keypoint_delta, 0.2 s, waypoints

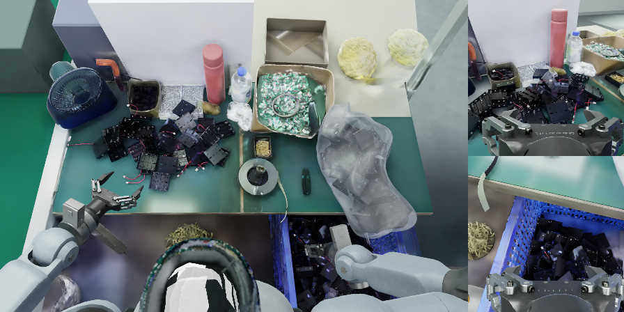R 280 1307 302, -10 91 40, 97 0 25, 99. L -318 1063 434, 38 47 80, 90 0 -44, 102. Camera 1236, -1 90 43, 100 1 0

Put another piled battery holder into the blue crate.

R486453496495499500504499503 L500500500504500498496500502
